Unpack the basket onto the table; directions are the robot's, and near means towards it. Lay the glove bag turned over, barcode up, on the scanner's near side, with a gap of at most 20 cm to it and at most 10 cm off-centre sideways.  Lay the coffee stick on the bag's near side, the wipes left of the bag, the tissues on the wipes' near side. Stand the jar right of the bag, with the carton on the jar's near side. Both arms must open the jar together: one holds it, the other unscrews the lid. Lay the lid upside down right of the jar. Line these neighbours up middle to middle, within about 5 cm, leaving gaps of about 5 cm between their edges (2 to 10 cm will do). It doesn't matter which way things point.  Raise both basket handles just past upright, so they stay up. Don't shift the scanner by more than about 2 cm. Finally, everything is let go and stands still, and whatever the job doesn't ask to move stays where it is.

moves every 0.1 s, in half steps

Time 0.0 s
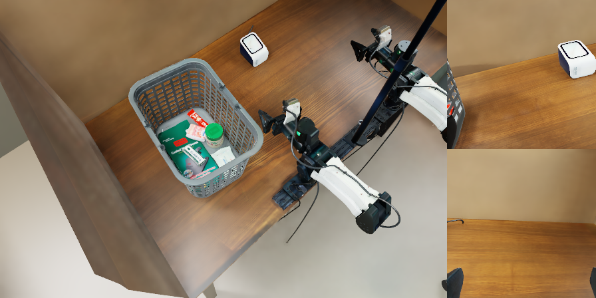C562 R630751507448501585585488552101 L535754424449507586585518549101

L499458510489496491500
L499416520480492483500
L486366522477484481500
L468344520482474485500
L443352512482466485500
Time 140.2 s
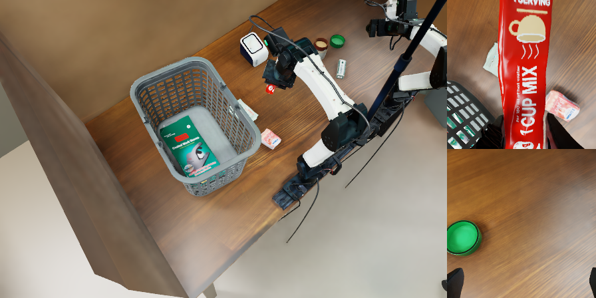C562 R655762531490567574599500513100 L535737435488594533593523471028

L540546521493506496500
L544550522491508495500
L557560525490512494500
L540548518491508495500
L540552518491508495500
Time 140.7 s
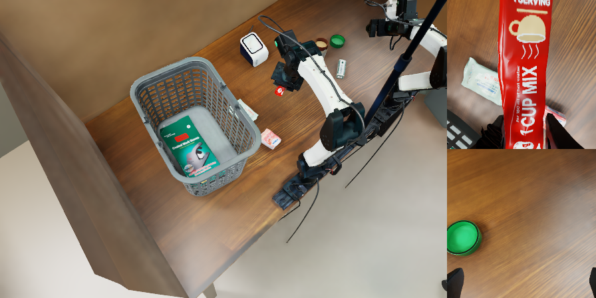C562 R655762531490567574599500513100 L545745439493595531590519461028

L544560522490510494500
L557572525485514493500
L543560518487508494500
L544564516487508494500
L547568519488510493500
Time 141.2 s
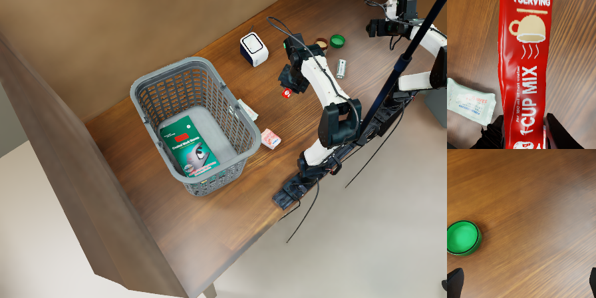C562 R655762531490567574599500513100 L554754443498596527586515451028

L559580521484514491500
L545566512485510493500
L548566512486510491500
L551570514488512493500
L561584515485516490500
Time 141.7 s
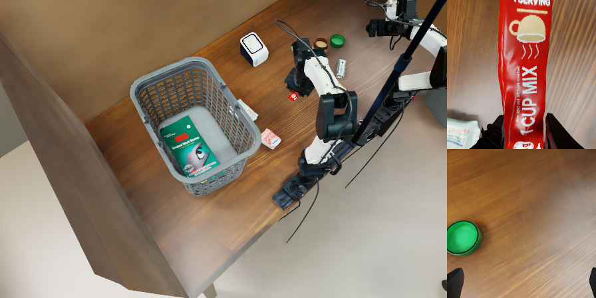C562 R655762531490567574599500513100 L562766447503597523581511442028

L547570506484512491500
L543570505485512493500
L546576507488514493500
L553592505484518491500
L544574498484514491500
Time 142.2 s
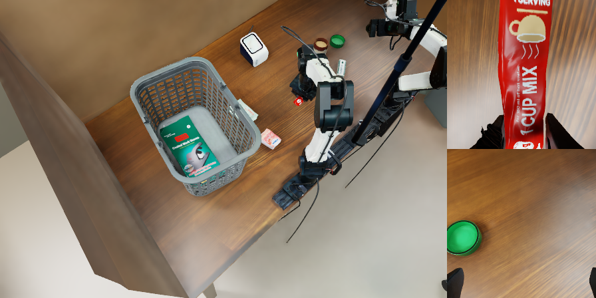C562 R655762531490567574599500513100 L570779449509598516575504434028

L532570496487512494500
L524566497491512495500
L522572492488512495500
L522568487485512496500
L519550490490508497500
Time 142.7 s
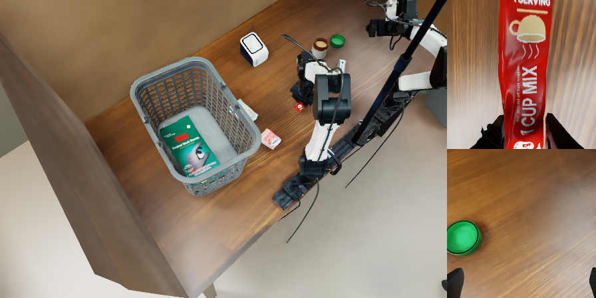C562 R655762531490567574599500513100 L573788450511599513572501431028

L516542490493506496500
L515540492493504496500
L515542489491504498500
L513542488491504498500
L513540488491504498500
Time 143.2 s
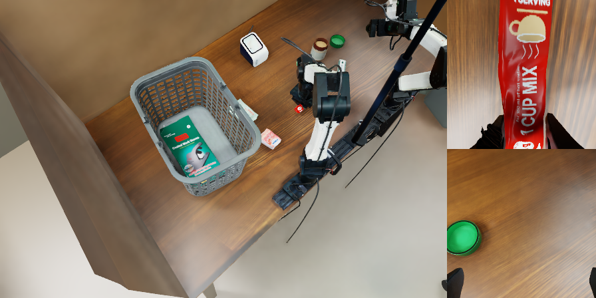C562 R655762531490567574599500513100 L573792450512598513571501430028

L512540489491504498500
L510542488491504498500
L512536486491504498500
L512528486493504496526
L512524489494502498526
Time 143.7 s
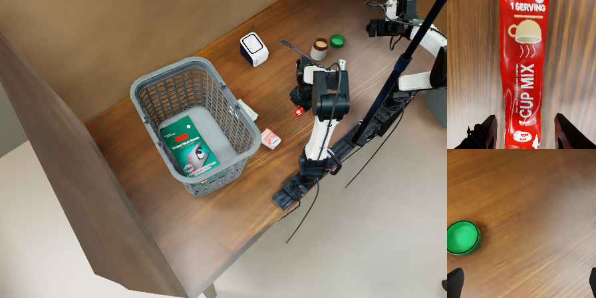C562 R655762531490567574599500513100 L573795450512599512571500429047

L512522489494502498512
L510522488493502499500
L510520488493502499500
L509518489494502498500
L505512494
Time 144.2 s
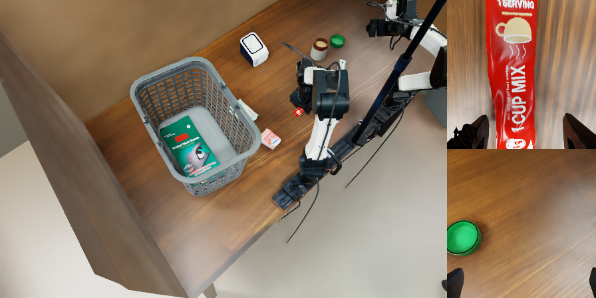C562 R655762531490567574599500513100 L574797449512599510570498429053

L504506498
hold
hold
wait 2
L497470497
L495440496
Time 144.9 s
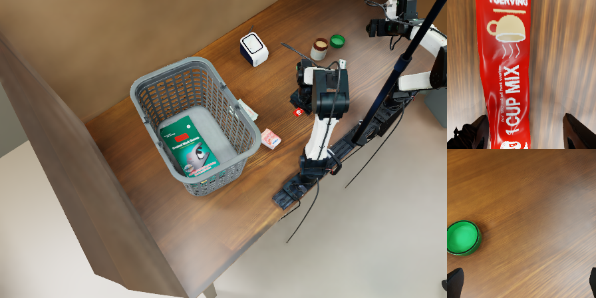C562 R655762531490567574599500513100 L575798447513599506570495429053

L493428505
L485404524517494501500
L478394523520490504500
L473388516520486504500
L457392514522480505500
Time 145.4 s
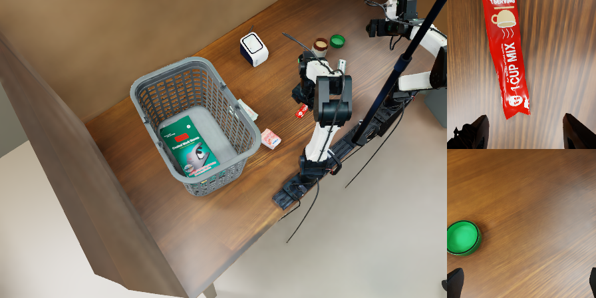C562 R655762531490567574599500513100 L574784445513599507571496430053

L444396508523476507500
L438400502522474508500
L450420507518480507500
R471500494499490502500 L446420505518480510495
R442500488499480502500 L440420497516480509495
